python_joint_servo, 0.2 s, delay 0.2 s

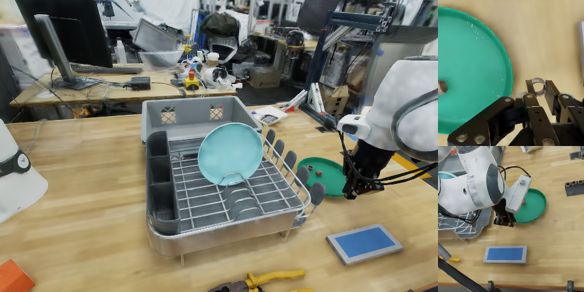R joints 8 17 3 -147 -4 164 -64, 430 90 65, -1 -1 -100, -98 20 1, 18. Camera 125 539 480, 79 -20 -58, -21 -98 5
arm.servo_j([0.141, 0.303, 0.058, -2.561, -0.072, 2.862, -1.125])
arm.gripper.move(0.018)

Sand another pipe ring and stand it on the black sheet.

arm.servo_j([0.105, 0.185, 0.077, -2.786, -0.051, 2.985, -1.156])
arm.gripper.move(0.000)
